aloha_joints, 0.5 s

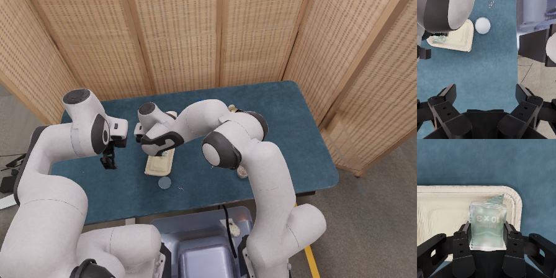R joints 24 44 19 -98 -20 138 -72, 500 191 26, -1 0 -100, 99 -16 -1, 41. L joints 4 -41 5 -154 4 112 51, 320 304 308, -1 0 -100, -100 1 1, 85. Camera -136 -11 1129, 53 -3 -85, -7 -100 0
[0.067, -0.718, 0.085, -2.684, 0.063, 1.952, 0.897, 1.00, 0.417, 0.766, 0.337, -1.708, -0.348, 2.407, -1.265, 0.49]

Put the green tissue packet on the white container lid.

[0.067, -0.718, 0.085, -2.684, 0.063, 1.952, 0.897, 1.00, 0.420, 0.768, 0.335, -1.705, -0.348, 2.408, -1.264, 0.73]
